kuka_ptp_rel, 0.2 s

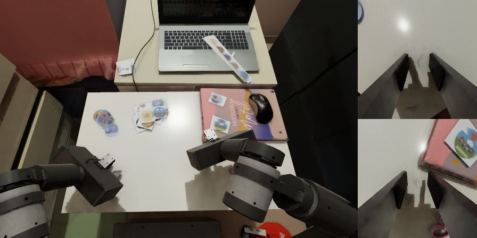R joints 153 -95 30 79 40 -101 -135, 464 -143 43, 29 10 -95, 34 -94 0, 31. L joints -120 -94 146 -107 -20 112 -25, 403 151 23, 20 -17 -97, -66 -75 -1, 31. Camera 313 -39 599, 41 -3 -91, -2 -100 2

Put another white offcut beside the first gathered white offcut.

R: GRIP(30.0)
L: PTP_REL {A1 -0.01, A2 0.00, A3 0.03, A4 0.44, A5 0.01, A6 -0.49, A7 0.50}
L: GRIP(30.8)
